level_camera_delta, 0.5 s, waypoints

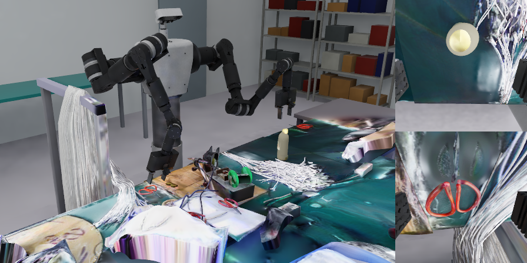R -188 812 1589, -32 95 4, -65 -19 -74, 80. L 473 637 2009, 1 100 1, -73 1 -68, 80. Camera 894, 0 34 94, 100 0 0

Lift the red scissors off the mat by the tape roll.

R503528496502502496451 L500500500
